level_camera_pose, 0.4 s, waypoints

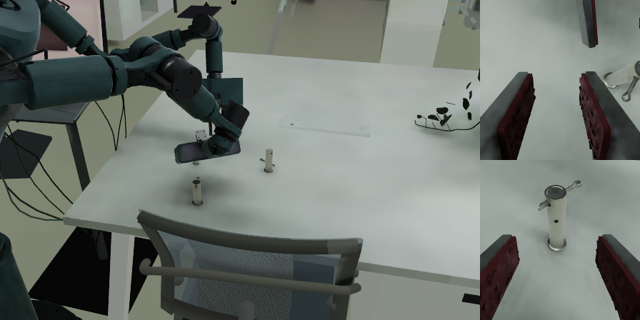R -109 697 1127, -25 57 78, 95 0 31, 42. L -64 661 1190, 3 85 -53, -100 0 -6, 24. Camera 754, 0 54 84, 100 0 0
R473674532475557578595500531042 L484665548503585447400500494024

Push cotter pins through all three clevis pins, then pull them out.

R472674532474557578595500532042 L473668549488587452403500524024
